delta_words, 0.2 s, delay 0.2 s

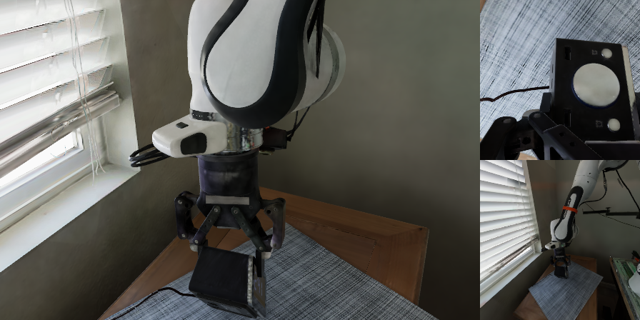R -11 407 450, 3 98 -21, 97 -8 -24, 74. Camera 513, 0 48 88, 100 0 0

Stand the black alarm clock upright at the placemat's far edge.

R left 14 up 8 away 17 tipaway 21 cw 1 tipright 7 close 40
